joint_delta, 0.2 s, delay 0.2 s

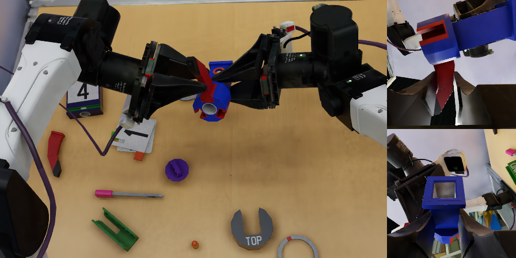R joints 23 111 80 10 -59 93, 376 36 235, 10 97 -20, -39 -15 -91, 31. L joints -11 111 103 -77 72 -102, 347 68 291, -14 -94 -31, 99 -11 -11, 25. Camera 2 -2 854, 43 12 -90, 6 -99 -10

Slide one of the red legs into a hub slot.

R501498501498496501485 L500502501501500498491
